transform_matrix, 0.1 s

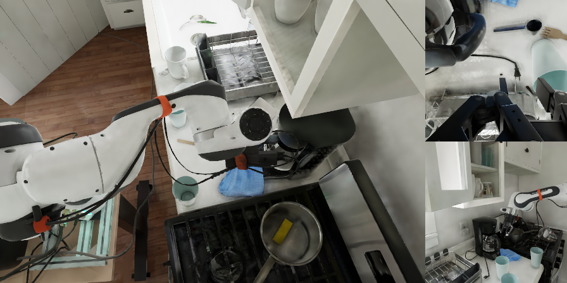R 587 96 227, 5 43 -90, -100 2 -4, 40. Camera 457 -324 1017, 4 45 -89, 100 -7 1
matrix: 0.003 -0.999 0.047 0.587 -0.902 0.018 0.431 0.096 -0.431 -0.043 -0.901 0.227; gripper: 0.040

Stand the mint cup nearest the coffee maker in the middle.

matrix: -0.063 -0.992 0.111 0.549 -0.964 0.089 0.250 0.120 -0.258 -0.092 -0.962 0.212; gripper: 0.039
